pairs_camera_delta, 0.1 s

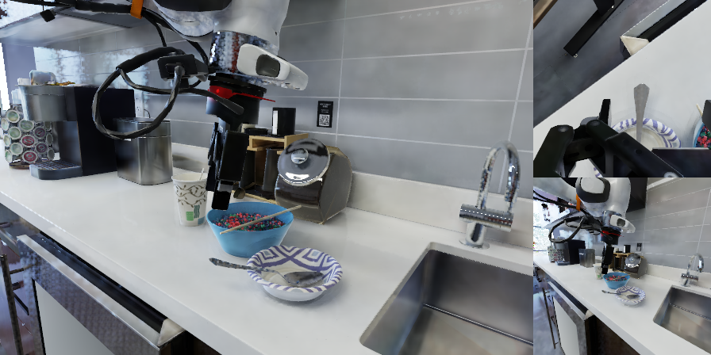R -73 31 466, -21 96 17, -26 -23 94, 84. Camera 294, 2 -97 -23

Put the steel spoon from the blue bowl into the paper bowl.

position x=-13 y=-55 z=-19 rotation rx=-0.5 ry=-0.2 rz=+0.5 grip=+5
